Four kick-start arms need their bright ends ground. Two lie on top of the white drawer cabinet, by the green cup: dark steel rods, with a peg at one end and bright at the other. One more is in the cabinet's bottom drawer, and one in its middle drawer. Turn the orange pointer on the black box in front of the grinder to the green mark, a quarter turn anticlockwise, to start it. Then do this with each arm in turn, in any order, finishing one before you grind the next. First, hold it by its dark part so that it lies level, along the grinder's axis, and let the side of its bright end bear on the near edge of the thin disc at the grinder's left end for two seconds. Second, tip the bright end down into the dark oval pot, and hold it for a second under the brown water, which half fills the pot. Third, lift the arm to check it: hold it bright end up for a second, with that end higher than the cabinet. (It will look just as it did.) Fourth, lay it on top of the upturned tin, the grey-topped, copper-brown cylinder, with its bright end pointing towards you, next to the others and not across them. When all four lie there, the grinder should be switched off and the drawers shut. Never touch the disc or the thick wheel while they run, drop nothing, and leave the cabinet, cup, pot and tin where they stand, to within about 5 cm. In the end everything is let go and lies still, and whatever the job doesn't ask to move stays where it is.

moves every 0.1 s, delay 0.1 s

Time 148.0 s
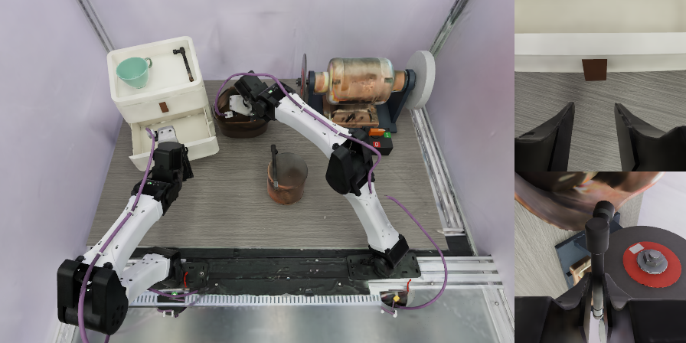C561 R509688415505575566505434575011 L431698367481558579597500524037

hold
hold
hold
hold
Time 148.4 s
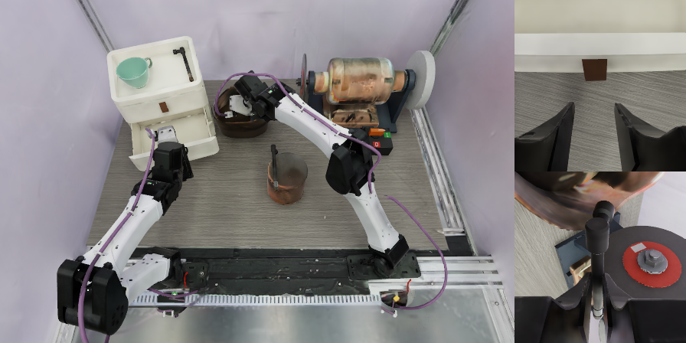C561 R509688415505575566505434575011 L431698367481558579597500524037

hold
R499502500
R499503500
R500503500
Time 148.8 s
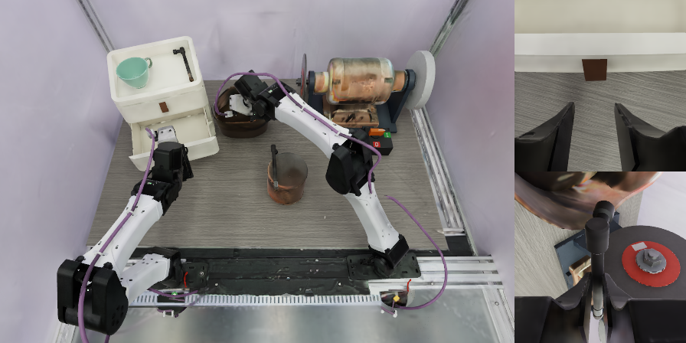C561 R509688415505575566505434575011 L431698367481558579597500524037

R499503500
R499503500
R500503500
R500503500
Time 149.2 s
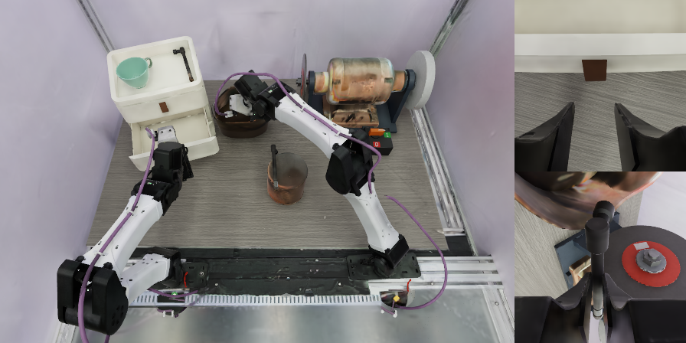C561 R509688415505575566505434575011 L431698367481558579597500524037

R500503500
R499503500
R500503500
R500503500
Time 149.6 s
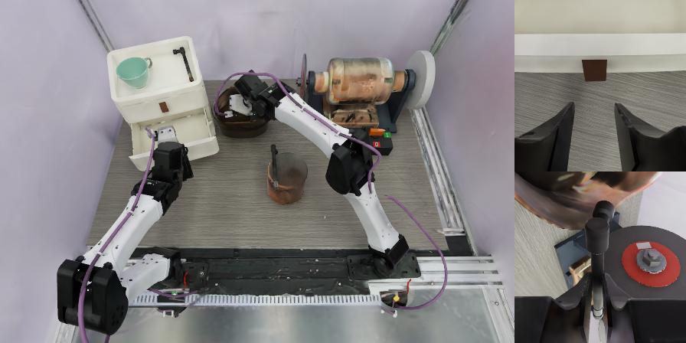C561 R509688415505575566505434575011 L431698367481558579597500524037

R500502500
R500502500
R500502500
R500502500
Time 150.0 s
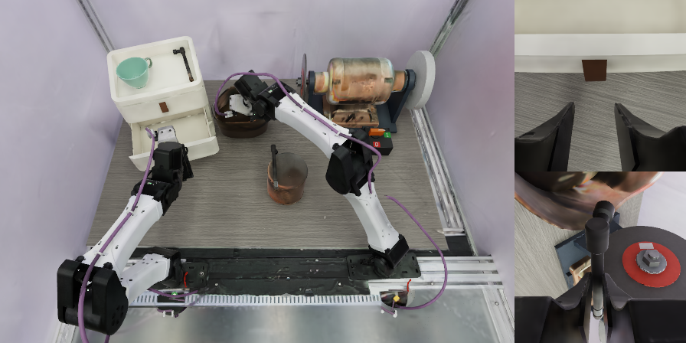C561 R509688415504575566505434575011 L431698367481558579597500524037

R500502500
hold
R500502500
hold
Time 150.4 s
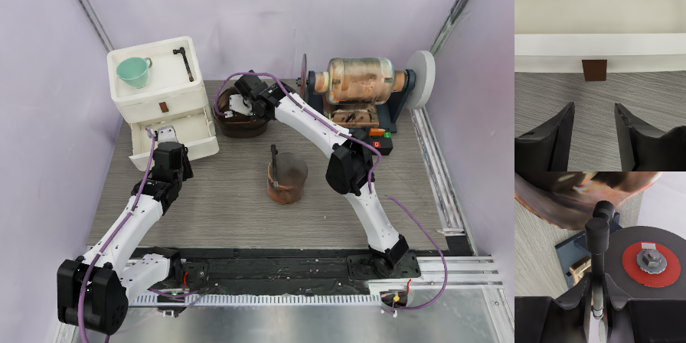C561 R509688415504575566505434575011 L431698367481558579597500524037

hold
hold
hold
hold
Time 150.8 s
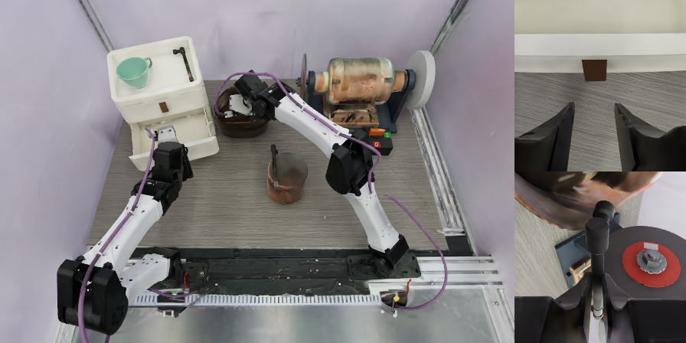C561 R509688415504575566505434575011 L431698367481558579597500524037

hold
hold
hold
hold
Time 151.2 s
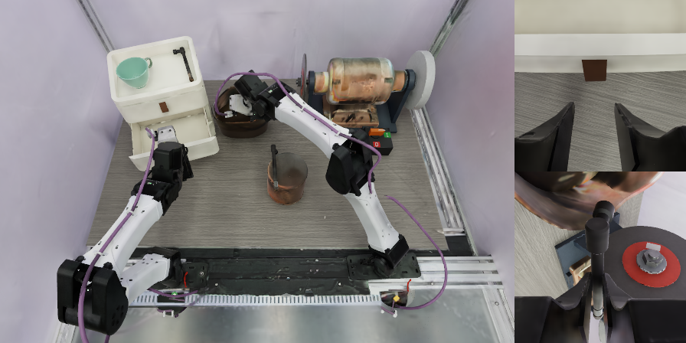C561 R509688415504575566505434575011 L431698367481558579597500524037

hold
hold
hold
hold
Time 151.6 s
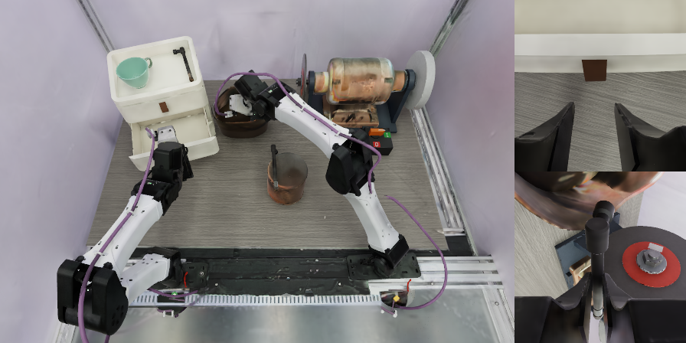C561 R509688415505575566505434575011 L431698367481558579597500524037

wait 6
R501500505499499500490 L499498508503500500500
R502500511 L498496516505500501500
R502499514 L496497523506500501500
R502494515 L495500526506501502500
R505488513 L494500530506501503500
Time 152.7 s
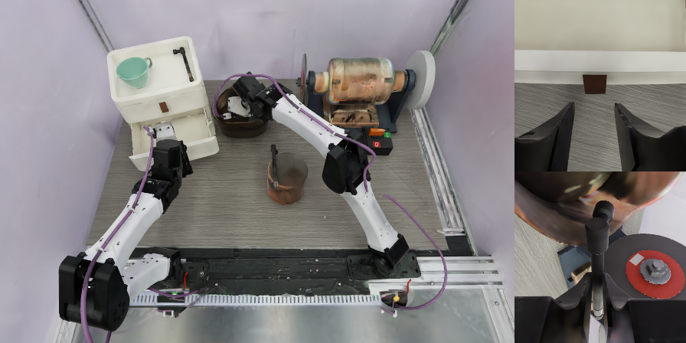C561 R507692417504576564503436576011 L430697372479554582597498526037

R508484512 L494498533507502503500
R509484509 L493498536507502503500
R509487506 L493496539508502503500
R508490503 L492492543510502503500
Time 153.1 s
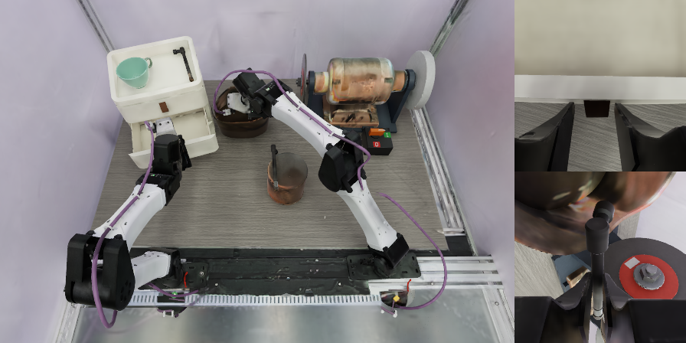C561 R507690419503576565504435576011 L427700379478551583597500526037

R508490503 L492488546511502503500
R507490504 L492487547512502503500
R507490504 L492487546512502503500
R506490504 L492488545512502503500
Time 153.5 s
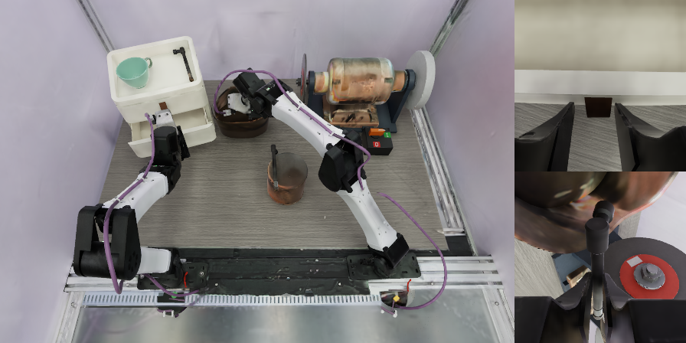C561 R507690419504577564503436577011 L424700391477545586597500526037

R505491503 L492488542511502503500
R504493504 L495489533509502502500
R503495503 L495489529508502502500
R502495503 L496490526507502502500
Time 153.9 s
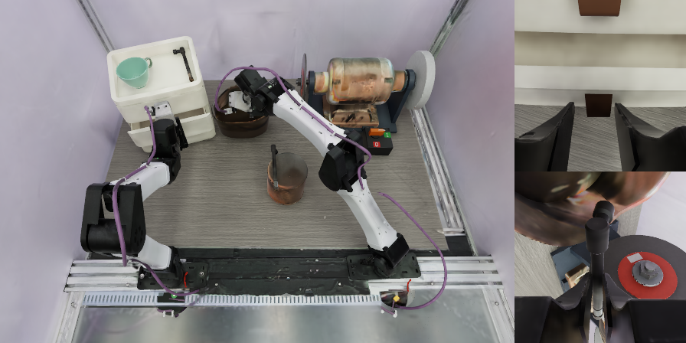C561 R508689419503577564504436577011 L422700400476539589596500526037

R502495503 L496491525506502502500
R502496503 L497492523506502502500
R502496503 L498492519505502502500
R501496503 L498493518505501502500
